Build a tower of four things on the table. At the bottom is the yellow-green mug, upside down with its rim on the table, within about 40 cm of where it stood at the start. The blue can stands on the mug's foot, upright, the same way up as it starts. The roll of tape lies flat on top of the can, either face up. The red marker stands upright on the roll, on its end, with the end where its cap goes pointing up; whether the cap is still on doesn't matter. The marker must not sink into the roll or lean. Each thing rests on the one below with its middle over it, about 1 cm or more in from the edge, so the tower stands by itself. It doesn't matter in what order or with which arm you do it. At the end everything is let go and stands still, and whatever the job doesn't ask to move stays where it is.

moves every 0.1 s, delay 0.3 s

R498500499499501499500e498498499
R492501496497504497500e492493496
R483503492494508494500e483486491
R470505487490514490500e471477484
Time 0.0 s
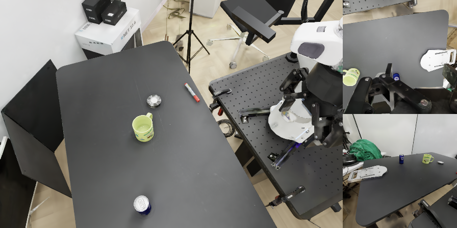C559 R561601302497599487523488404087e663548377

R455509483487520486500e457469477
R439512483485526482500e442463471
R424518486483532479500e427460466
R409525493483538476500e414461464
R397536504484543475500e402466464
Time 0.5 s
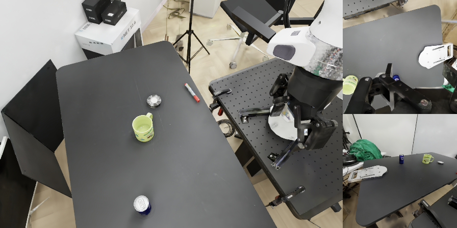C559 R554604300502598478509478403087e656544374

R387548518485548475500e393474465
R382561533487552475500e387484469
R413546527492538481500e415492477
R414555540494540481500e414501481
R414565554496544481500e412509484
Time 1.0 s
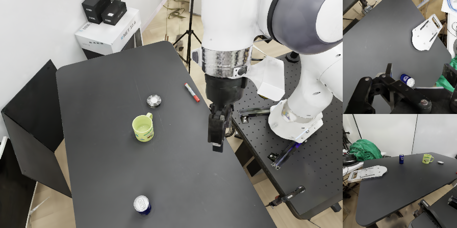C559 R522617302510588454455463419087e630532364

R410580576497552481500e406518488
R433564562498538485500e427516492
R440573574500538485500e425523494
R446578583502541485500e426529497
R451585598504545485500e426535500
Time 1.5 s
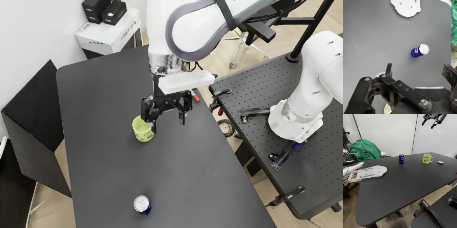C559 R492642323501583445412474460087e599533358

R465564575503533489500e444529500
R474564577504530490500e447531502
R479559573505529491500e453531503
R484556574506529492500e458531504
R489549566505525493500e464529504
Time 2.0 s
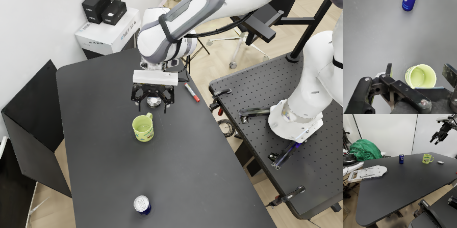C559 R478670356490586450400492505087e575542358

R492535548504518495500e474522503
R491518527502512498500e484514501
R490506511501507500500
R490498502500504501500
R491496500500503501500
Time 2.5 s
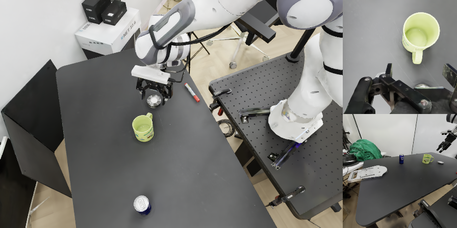C559 R477689380486590460405500532087e562551359

R492497500500503501500
R494497500
R495498500
R497499500
hold
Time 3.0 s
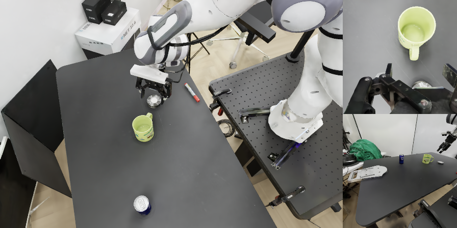C559 R475690381485591460406500535087e561552360

hold
hold
hold
hold
hold
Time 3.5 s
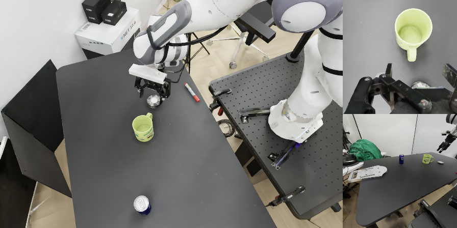C559 R474690381484590461407499537087e561552359

hold
R499506497500500500493
R498512495500500500493
R496522490500499500474
R493530487500499500479
R492535485500498500475
R491536485500498500484
R491533487500498501494
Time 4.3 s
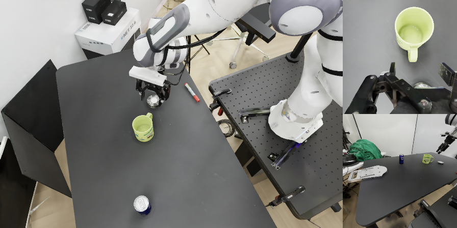C559 R474693380484591461408500538072e559554358

R491528489
R492521491
R493515493
R493510495
R494507496
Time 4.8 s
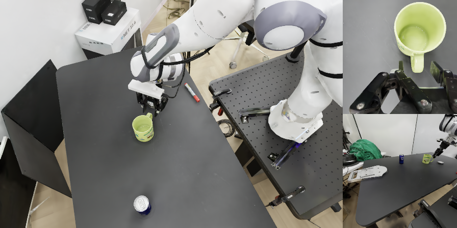C559 R472705375485591461408501538051e553561357

R495504497
R497502498
R498501498
R498500498
R498500498499498502460
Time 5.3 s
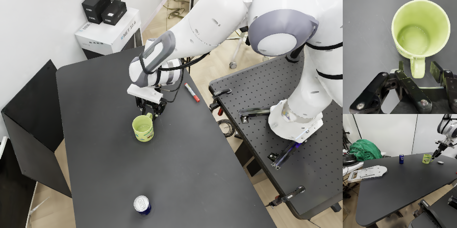C559 R471708374485591462408501538051e550564356

R498500498499498502460
R498500499499499501460
R499500500499499501461
R499499501499500501470
R500499501500500500480
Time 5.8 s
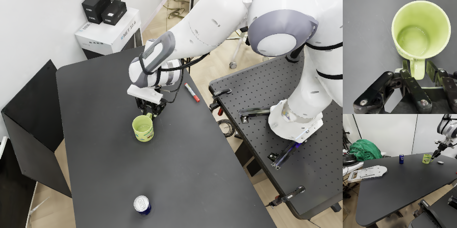C559 R470708373485591461407500537034e550564356

R500499501500500500482
R501499500500500500482
R501499500500500500482
hold
hold
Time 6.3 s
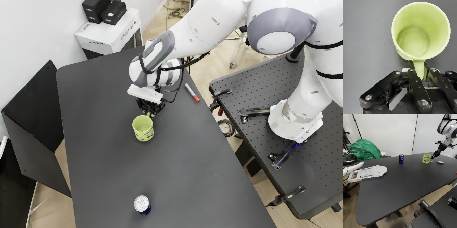C559 R470709373484590461407500537018e551564357

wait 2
R501493500
R501486500
R501477500503500499490
R501469499506500497490
R503460497512500494490
R506455493518500492490
R508457489522501490490
R510461486524501490490
R512468486525502490490
R512473490526502490490
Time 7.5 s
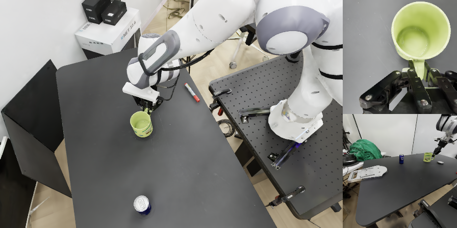C559 R469701375489595472406499535018e554560352

R512476494526502490490
R511478496526502490490
R510481498526502490490
R508483500527502489490
R504485500528502489490
